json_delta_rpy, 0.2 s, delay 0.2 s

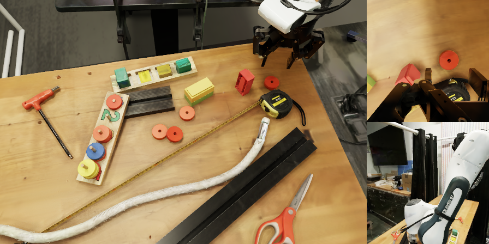R 452 303 84, -4 1 -100, 11 99 0, 49. Camera 869 92 601, -46 0 -89, 0 100 0

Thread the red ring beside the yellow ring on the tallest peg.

{"arm": {"position": {"x": -0.7, "y": 1.2, "z": -5.8}, "rotation": {"roll": -0.1, "pitch": -0.1, "yaw": 0.0}, "grip": 0.62}}
